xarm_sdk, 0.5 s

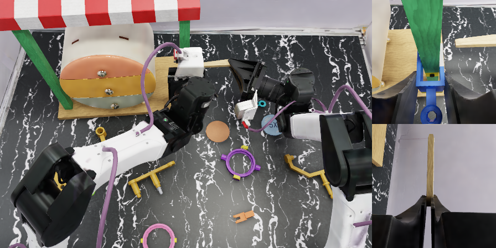R 523 -98 143, 36 93 1, -1 0 100, 8. L 461 24 155, 95 7 -29, 7 -100 -2, 33. Camera -7 10 853, 44 1 -90, 3 -100 0
right.set_servo_cartesian([523.2, -98.3, 142.9, 89.7, 0.3, 158.9])
right.set_gripper_position(72)
left.set_servo_cartesian([460.8, 24.0, 154.8, -176.9, -73.2, 1.2])
left.set_gripper_position(310)

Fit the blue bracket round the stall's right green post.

right.set_servo_cartesian([523.2, -98.3, 143.0, 89.6, 0.4, 158.9])
right.set_gripper_position(0)
left.set_servo_cartesian([474.4, 25.9, 157.6, -176.9, -73.6, 1.2])
left.set_gripper_position(0)
